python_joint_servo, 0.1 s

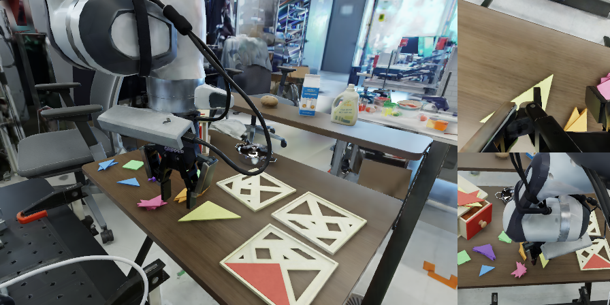R joints 4 25 -4 -139 2 162 -22, 473 -3 41, -4 -1 -100, -34 94 0, 52. Camera 249 -348 318, 65 64 -41, 71 -70 4
arm.servo_j([0.075, 0.431, -0.072, -2.421, 0.037, 2.828, -0.376])
arm.gripper.move(0.052)

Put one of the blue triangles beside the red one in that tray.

arm.servo_j([0.056, 0.405, 0.040, -2.457, -0.098, 2.873, -0.695])
arm.gripper.move(0.053)
